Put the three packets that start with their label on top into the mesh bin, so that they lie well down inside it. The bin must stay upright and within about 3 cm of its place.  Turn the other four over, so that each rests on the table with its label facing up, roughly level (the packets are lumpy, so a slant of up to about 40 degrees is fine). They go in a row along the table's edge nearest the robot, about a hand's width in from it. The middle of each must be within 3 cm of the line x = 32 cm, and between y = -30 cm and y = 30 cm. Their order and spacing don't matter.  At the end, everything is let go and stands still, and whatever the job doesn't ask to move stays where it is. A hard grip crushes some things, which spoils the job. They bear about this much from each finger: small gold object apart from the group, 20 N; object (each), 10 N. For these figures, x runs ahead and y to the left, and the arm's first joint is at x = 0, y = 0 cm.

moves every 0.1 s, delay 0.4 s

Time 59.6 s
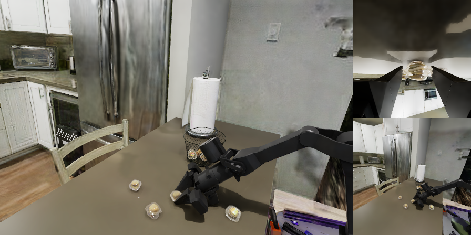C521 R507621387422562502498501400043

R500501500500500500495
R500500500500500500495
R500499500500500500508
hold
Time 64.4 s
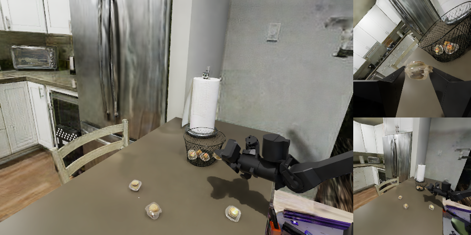C521 R543594410433515573562565544038

R532526505518509478500
R531522501516508479500
R528518499512507482500
R522512499509506486500
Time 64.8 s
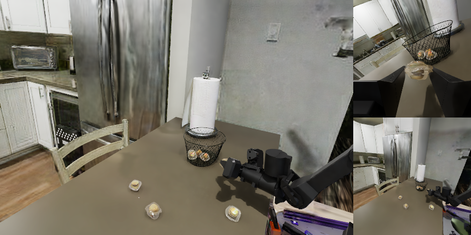C521 R552604413443512581578539549038

R514506499506504491500
R506502500503502496500
hold
hold
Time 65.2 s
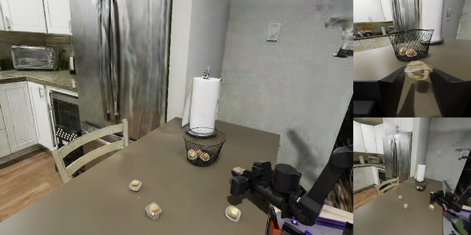C521 R565612414455509589589504545038

hold
hold
R500502500
R500504500
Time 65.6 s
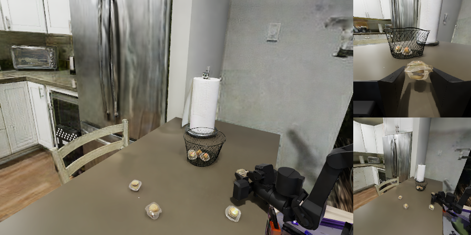C521 R566612414457508590590499543038

R500504500
R500505500
R500505499
R500504500
R501503500
R501502500500500500527
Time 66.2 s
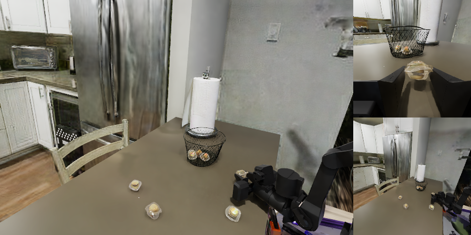C521 R566614414457508590590499544038

R500501500499500500527
R500500500500500500515
hold
hold
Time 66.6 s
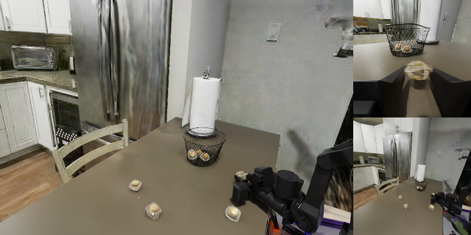C521 R566615414457508590590499543049

hold
hold
hold
hold
